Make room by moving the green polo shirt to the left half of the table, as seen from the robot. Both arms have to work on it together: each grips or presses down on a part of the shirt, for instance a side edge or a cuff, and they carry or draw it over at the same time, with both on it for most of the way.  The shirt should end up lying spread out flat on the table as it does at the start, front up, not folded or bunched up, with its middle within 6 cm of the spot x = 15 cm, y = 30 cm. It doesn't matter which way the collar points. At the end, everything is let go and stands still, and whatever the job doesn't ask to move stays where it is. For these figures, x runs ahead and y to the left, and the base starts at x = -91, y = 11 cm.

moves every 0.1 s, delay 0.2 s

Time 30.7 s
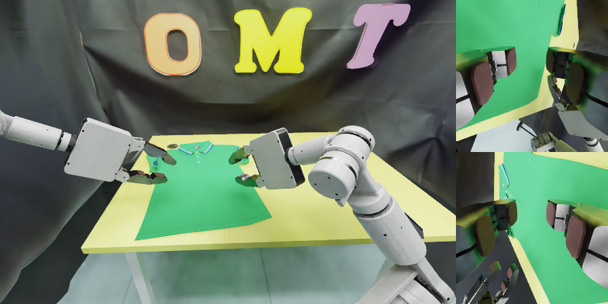C529 R509613414455558568532582452060e597616310 L449608407569558544549418531060e348601304 E500528

hold
hold
hold
hold
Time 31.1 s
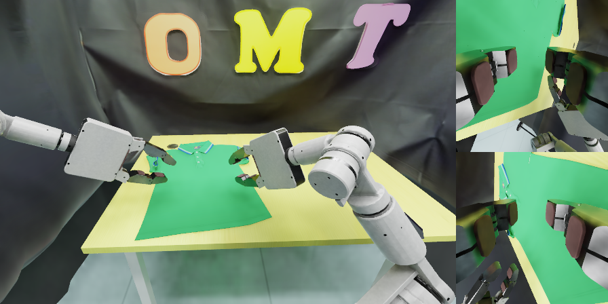C529 R509613414455558568532582452059e597616310 L449608407569558544549418531059e348601304 E500528

hold
hold
hold
hold
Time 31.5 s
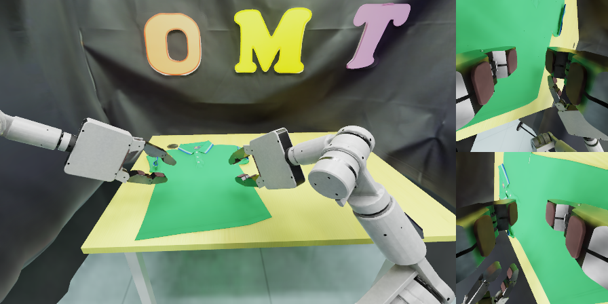C529 R509613414455558568532582452058e597616310 L449608407569558544549418531057e348601304 E500528

hold
hold
hold
hold
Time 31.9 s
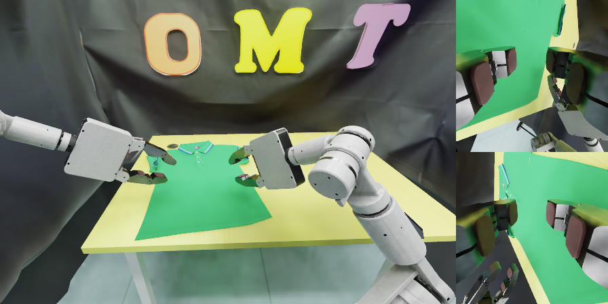C529 R509613414455558568532582452056e597616310 L449608407569558544549418531057e348601304 E500528

hold
hold
hold
hold
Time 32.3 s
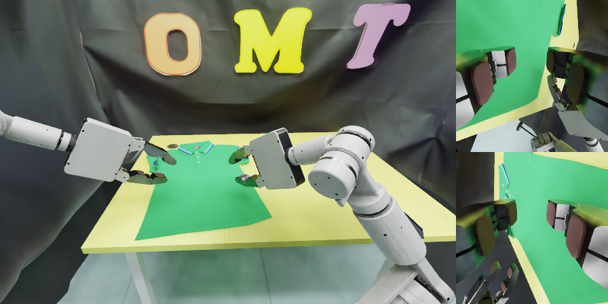C529 R509613414455558568532582452056e597616310 L449608407569558544549418531058e348601304 E500528

hold
hold
hold
hold
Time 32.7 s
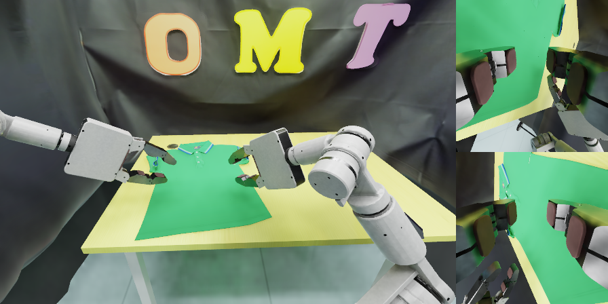C529 R509613414455558568532582452058e597616310 L449608407569558544549418531060e348601304 E500528

hold
hold
hold
hold
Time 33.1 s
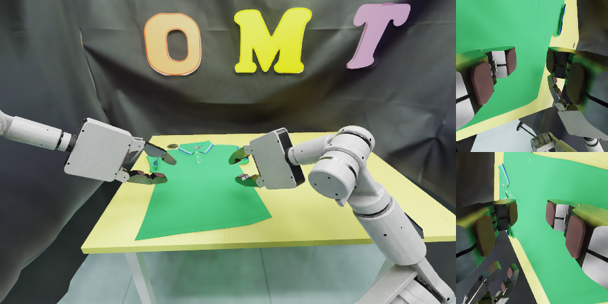C529 R509613414455558568532582452057e597616310 L449608407569558544549418531059e348601304 E500528

done
